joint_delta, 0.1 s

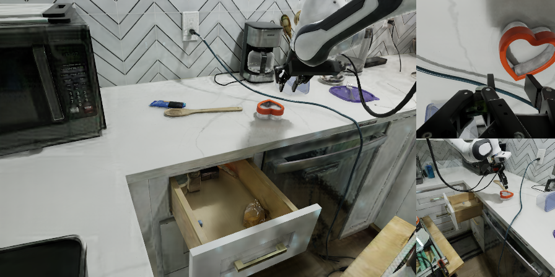R joints 16 -1 -34 -128 -14 151 27, 583 -203 118, 33 -23 -91, 57 82 0, 41. Camera 43 584 465, 66 -54 -53, -61 -79 4

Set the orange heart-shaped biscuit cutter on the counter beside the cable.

done
